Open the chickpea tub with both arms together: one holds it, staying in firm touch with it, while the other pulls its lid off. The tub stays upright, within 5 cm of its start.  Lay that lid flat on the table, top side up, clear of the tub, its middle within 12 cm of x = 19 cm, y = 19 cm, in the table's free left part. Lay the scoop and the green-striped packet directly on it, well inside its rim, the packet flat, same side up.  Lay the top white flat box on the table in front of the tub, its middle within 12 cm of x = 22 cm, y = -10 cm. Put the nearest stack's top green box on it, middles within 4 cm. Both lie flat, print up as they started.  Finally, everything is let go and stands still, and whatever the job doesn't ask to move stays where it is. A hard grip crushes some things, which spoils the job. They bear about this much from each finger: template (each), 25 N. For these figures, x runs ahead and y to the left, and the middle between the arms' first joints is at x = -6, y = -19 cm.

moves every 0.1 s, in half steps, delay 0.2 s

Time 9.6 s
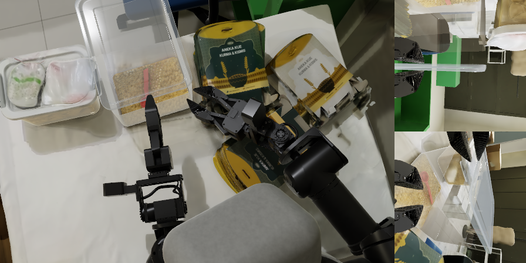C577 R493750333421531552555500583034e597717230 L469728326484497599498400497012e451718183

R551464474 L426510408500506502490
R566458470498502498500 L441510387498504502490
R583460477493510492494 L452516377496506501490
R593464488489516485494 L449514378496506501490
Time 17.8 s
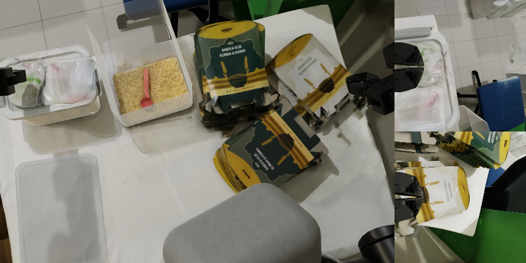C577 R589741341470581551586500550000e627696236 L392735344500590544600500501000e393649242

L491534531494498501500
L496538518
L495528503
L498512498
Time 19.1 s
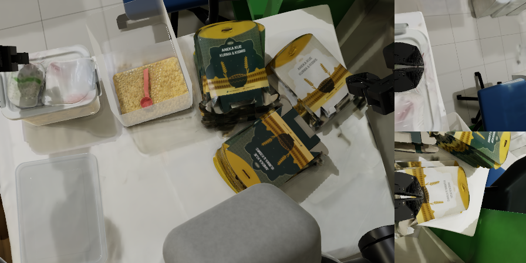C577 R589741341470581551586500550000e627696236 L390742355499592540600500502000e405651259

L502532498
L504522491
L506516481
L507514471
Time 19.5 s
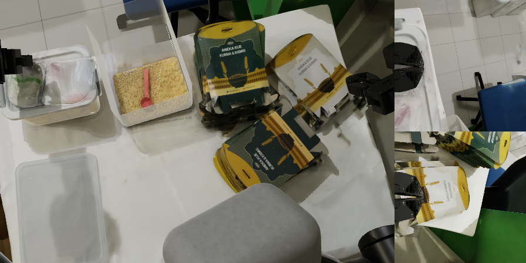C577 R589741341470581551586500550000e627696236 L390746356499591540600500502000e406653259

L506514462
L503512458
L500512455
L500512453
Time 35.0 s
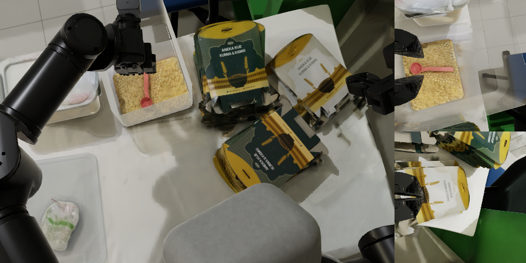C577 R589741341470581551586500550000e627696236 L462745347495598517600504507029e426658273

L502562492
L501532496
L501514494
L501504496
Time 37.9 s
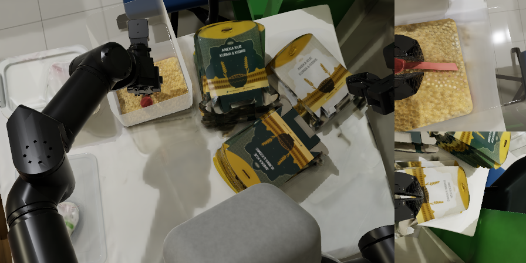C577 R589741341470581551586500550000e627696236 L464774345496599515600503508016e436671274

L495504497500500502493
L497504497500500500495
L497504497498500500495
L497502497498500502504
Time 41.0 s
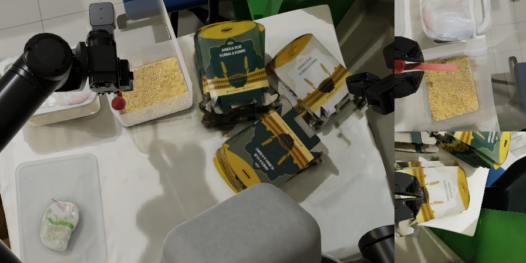C577 R589741341470581551586500550000e627696236 L449735330495599514600503508013e408654261

L428530420500548498500
L442532438500550498500
L456528451500546498500
L471522463502540498500
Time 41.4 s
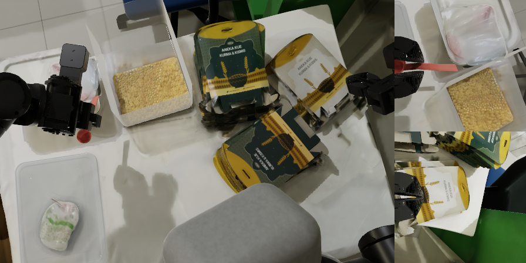C577 R589741341470581551586500550000e627696236 L432741312499599515598504481013e394652245

L475520466502536498500e481490465
L478518469500534498500e483484466
L474516470500532500500
L476516470500534500500
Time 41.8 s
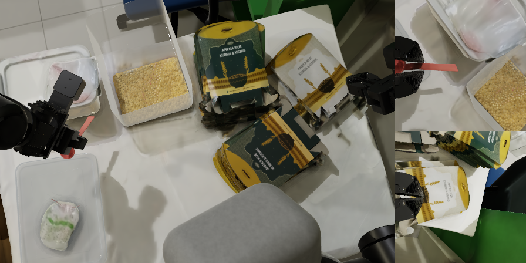C577 R589741341470581551586500550000e627696236 L424747304504599515588503453013e390653236

L476518468502534500500
L475522466502536500500
L472526459500538498500
L469530454498542498500
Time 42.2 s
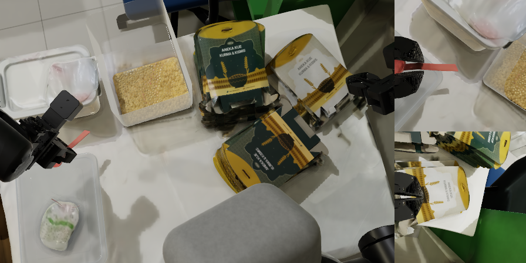C577 R589741341470581551586500550000e627696236 L418752298507599514574504433013e387652228

L464532449498544500500
L459536444498548500500
L455540443498550498500
L463540455498536500500
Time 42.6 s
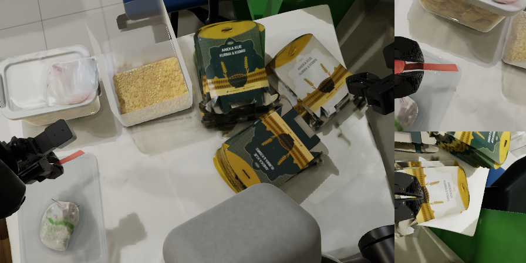C577 R589741341470581551586500550000e627696236 L410759290511599511548504412013e384652216

L474540470498520500500
L492538488500512498500
L495540495
L504536501
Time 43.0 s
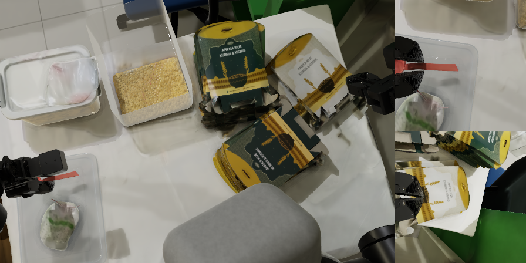C577 R589741341470581551586500550000e627696236 L404767282514599507526503404013e384654208

L505532503
L503516503
L503502503
L503498503
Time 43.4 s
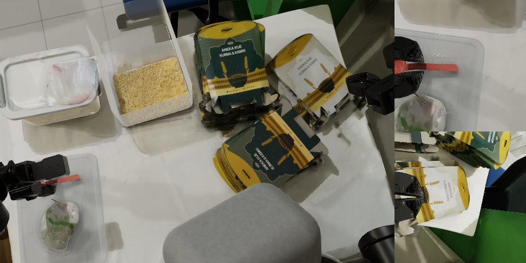C577 R589741341470581551586500550000e627696236 L403774281514599507525504403013e384655211

L503498503
L503498503
L503498503
L503498503
L503498503
L502498502
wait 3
R486508515498500500500 L502498502500500500517
R470514532497498497500 L502496502500500500517
R445520555493496496500 L500474502500500500514
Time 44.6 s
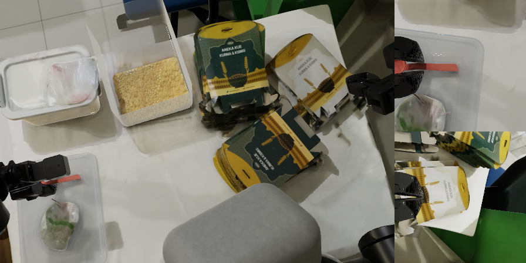C577 R589742342471581551586500550000e627696238 L403775281514599507525503403014e384655211

R429524572491496496500 L498452502500500502506
R413524585491496496500 L497438505500492498500
R410526591491494494500 L503432507500484492500
R408528590491494494500e437478619 L503424507498466483500
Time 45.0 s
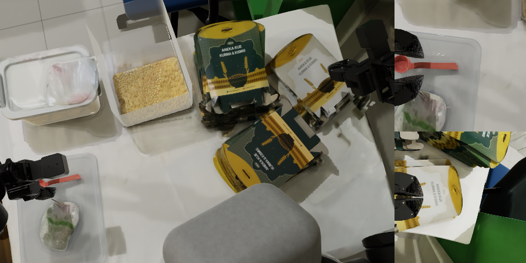C577 R579747353473585546586500551000e621697255 L404769281515599506526502403029e384654208

R415528588491496494500 L506418510495452474500
R433532569495496497500 L501422513495452476500
R449536552 L499428512497456479500
R471540530 L500446508498468483500
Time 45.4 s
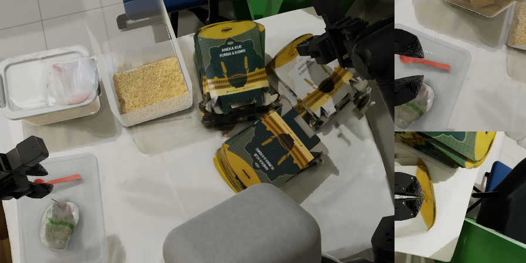C577 R562754370475588539584500554000e608695277 L406754281527596507550492414029e384652202

R478536518 L496462507498478489500
R490520508 L497482503499488496500
R495506503e498492508 L495492503
R497498503e500492508 L496498501
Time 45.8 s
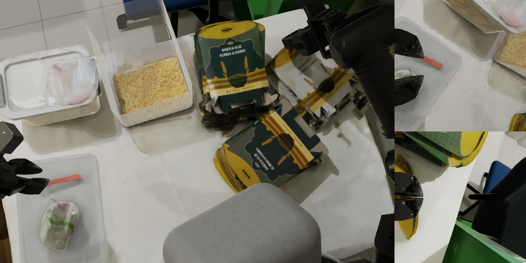C577 R557761376475589539584500554000e602694282 L407745282536593511565484426029e384650199

hold
hold
hold
hold
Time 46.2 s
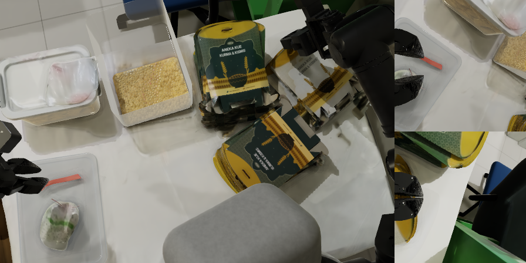C577 R556761376475589539584500555000e602693283 L407744282536593512566484426029e384650199

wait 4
R498514500
R498528500
R501536494
R502538492
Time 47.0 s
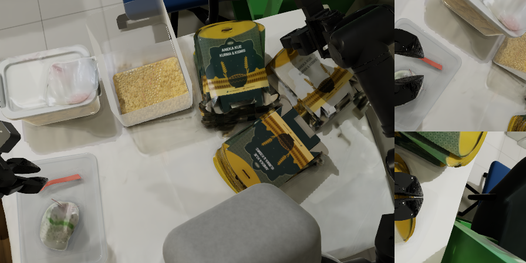C577 R556762377475588539584499555000e602694283 L407744282536593512566484426029e384650199

R510524484
R516512473
R525502473
R527500471e531496482
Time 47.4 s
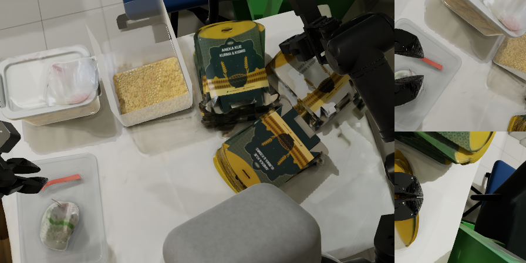C577 R557768375475589539584500555000e602695280 L407744282536593512566484427029e384650199

R525502471e531494482
R526502473
R522502474
R522502476
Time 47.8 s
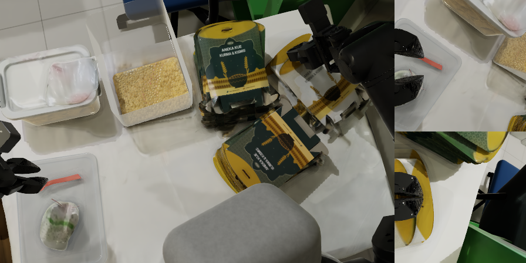C577 R562768370475589539584500555000e608695276 L407744282536593512566484427029e384650199

R511502486
R505502495
hold
hold
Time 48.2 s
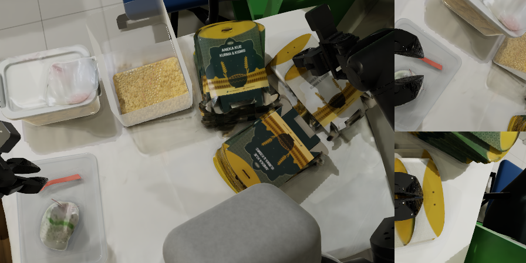C577 R565768366475589539584500555000e612695273 L407744282536593512566484427029e384650199

R500484500
R499470504
R512446492
R524430477
R540442466515486495514
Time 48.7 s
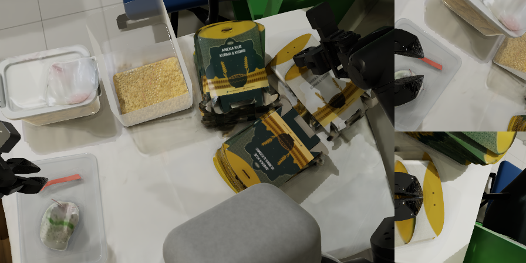C577 R565764366475589538584500555000e614694272 L407744282536593512566484427029e384650199

R548462459528472492506e606440419
R553492446529466488506e607424407
R551508446528466486500
R547514447523468487500
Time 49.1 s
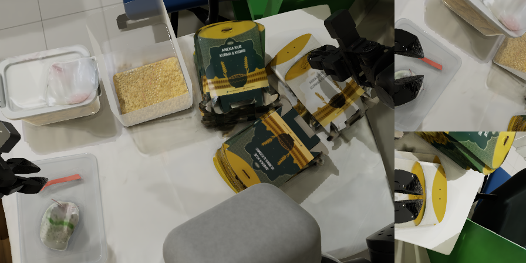C577 R572752361472583548576489564006e627686262 L407744282536593512566484427029e384650199

R544514450521470488500
R547514453525470489505
R550514450527470488505
R557518447527470488506
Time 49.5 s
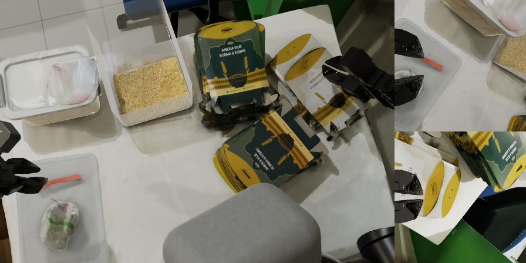C577 R580751354465573559558468575007e640671247 L407744282536593512566484427029e384650199

R556514449529468488500
R562512452529468488506
R559510456529470488500
R562510461529470488506
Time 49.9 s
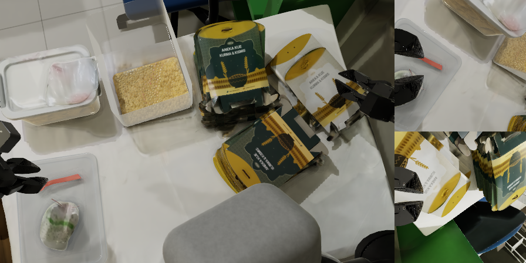C577 R588751345454561564534445576013e643669232 L407744282536593512566484427029e384650199

R558508462531468489500
R564508461534468487506e493522511
R562506462536466487500e490528525
R558504470531470489505
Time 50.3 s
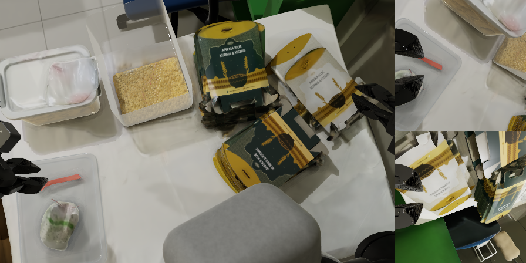C577 R598751336441549564510425566019e642670229 L407744282536593512566484427029e384650199

R550502476527474490500
R541500482526476492500
R538504484524480493500
R526518492526482495500
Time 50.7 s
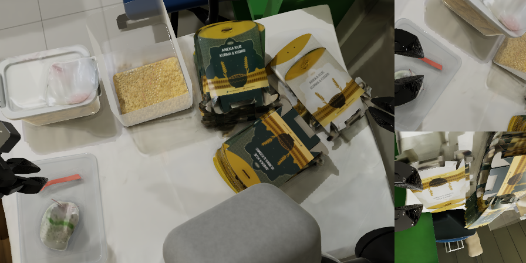C577 R608752328429539559491412547024e640675236 L407744282536593512566484427029e384650199

R518534494526484495500
R506558499525490497500
R500576502525494499500
R493566503520496500500
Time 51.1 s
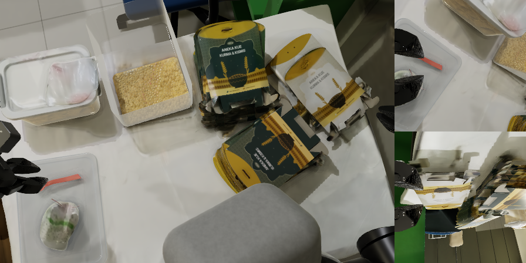C577 R613757325423531556482405527024e637680245 L407744282536593512566484427029e384650199

R494546509514498501500
R500522508508498500500
R498508508
R501498506
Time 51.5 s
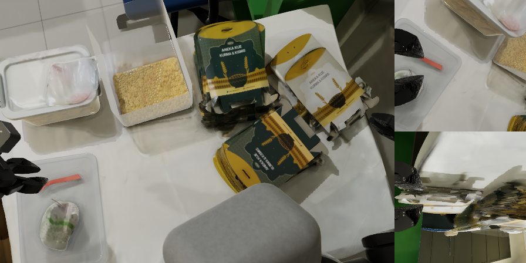C577 R613769324421523557482403514024e628691253 L407744282536593512566484427029e384650199

hold
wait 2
R484506500
R465512502
R461506508
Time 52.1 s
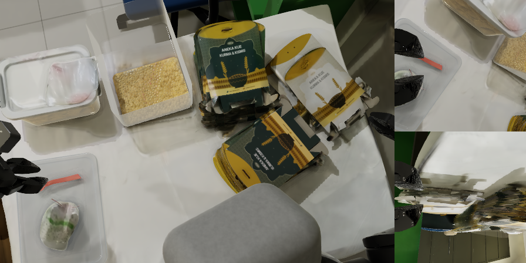C577 R612769325421523557482403514024e627692255 L407744282536593512566484427029e384650199

R464502515
R469498520
R471498518
R484498509500500502494
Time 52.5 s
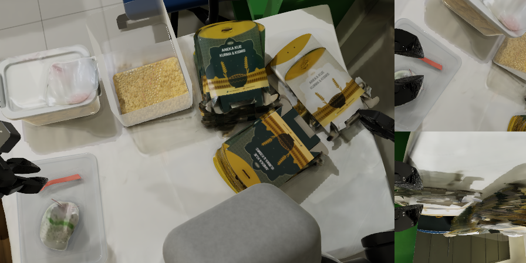C577 R605771328421523557481403514024e627692252 L407744282536593512566484427029e384650199

R493498503500500502494
R498500502500500500489
R498500502500500500489
R498498500500500502491
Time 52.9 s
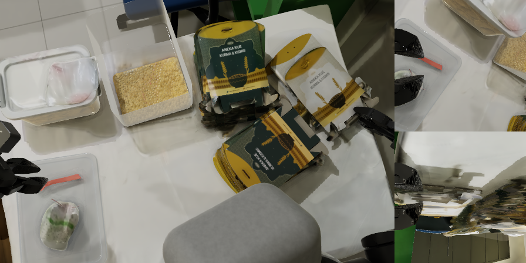C577 R603771329421523557481403514019e627693251 L407744282536593512566484427029e384650199

R498502498500500500492
R498504498498500500493
R498504498498500500495
R498504498500500500495
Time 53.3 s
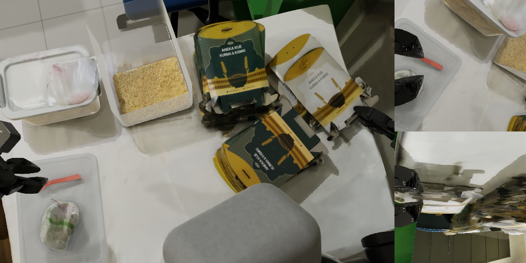C577 R603770330421522557482402513015e627693251 L407744282536593512566484427029e384650199

R500504498500500500504
hold
hold
hold
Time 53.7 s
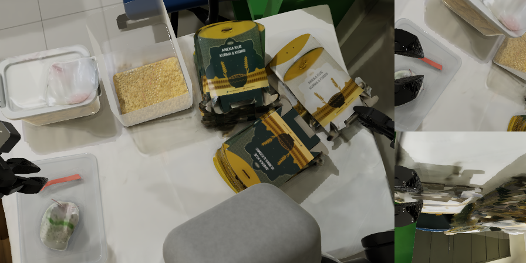C577 R602770330421522557483402513015e627693251 L407744282536593512566484427029e384650199

R500486498505500507500
R500472498511500515500
R500448502515500518500
R501428506515502518500
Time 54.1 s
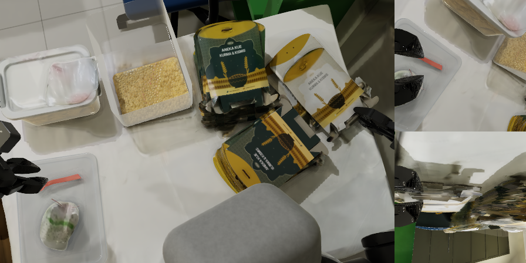C577 R602769329420518557486402511014e627693251 L407744282536593512566484427029e384650199

R505406495513502515504
R508398481508500510500
R502402462503498505500
R494410452
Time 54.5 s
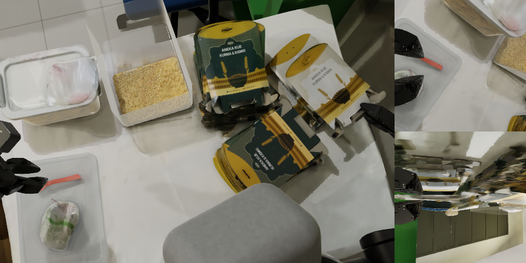C577 R602754328419505559496400504009e631689246 L407744282536593512566484427029e384650199

R455440435502494500500
R422464425502490500500
R397480418499490504500
R393484421501490504500
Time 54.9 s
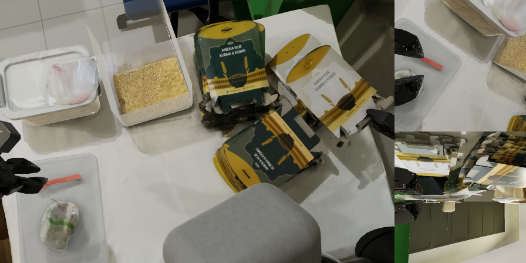C577 R597741318418505557496400502009e639677230 L407744282536593512566484427029e384650199

R388484422503490505500
R388488424502490502500
R388488424501490504500
R388486424503490505500
